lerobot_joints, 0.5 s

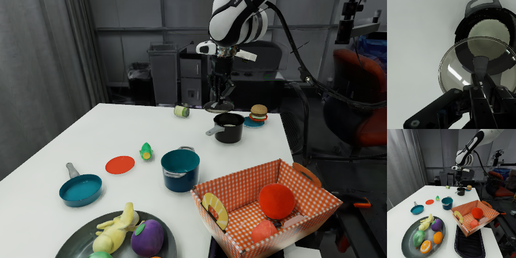R joints -40 33 -1 -100 2 137 -85, 513 -441 159, 4 -2 -100, -68 74 -4, 11. Camera 482 403 511, 13 -86 -49, -99 -14 -1
{"j1.pos": -40.2, "j2.pos": 33.2, "j3.pos": -0.7, "j4.pos": -100.4, "j5.pos": 2.4, "j6.pos": 136.8, "j7.pos": -84.6, "grip.pos": 13}

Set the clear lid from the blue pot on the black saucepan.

{"j1.pos": -42.7, "j2.pos": 27.6, "j3.pos": 0.3, "j4.pos": -109.7, "j5.pos": 2.4, "j6.pos": 143.2, "j7.pos": -86.5, "grip.pos": 0}
